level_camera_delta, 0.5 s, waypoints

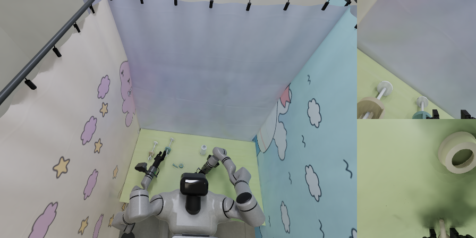R 94 1304 293, -50 77 -40, 63 0 -77, 26. L -142 1206 485, 37 21 90, 75 -65 -15, 40. Camera 1321, -1 84 55, 100 2 0

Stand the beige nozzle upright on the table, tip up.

R501500500500500500474 L500500500500500500501
